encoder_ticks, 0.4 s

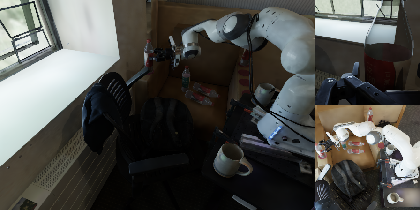R joints -43 86 27 -50 75 117 44, 815 -217 53, 76 64 -6, 64 -76 3, 88. Camera 119 683 588, 43 -63 -65, -82 -57 1
1560,3027,2351,1484,2903,3383,2544,88

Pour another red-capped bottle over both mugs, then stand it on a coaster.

1436,2862,2356,1258,2906,3343,2502,88
